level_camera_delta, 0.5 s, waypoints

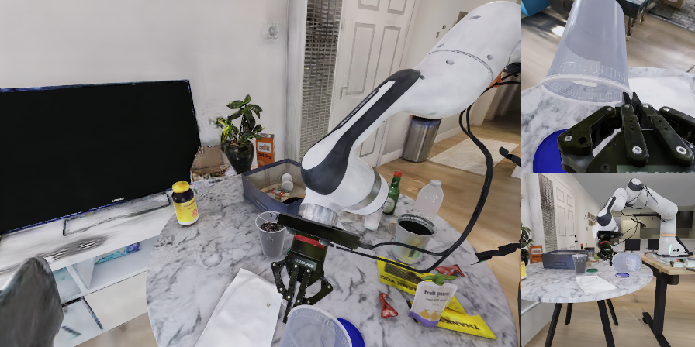R 44 430 243, -37 60 -71, -90 -3 44, 6. Camera 529, -1 45 89, 100 3 0

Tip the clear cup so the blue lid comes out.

R541459553544501471494
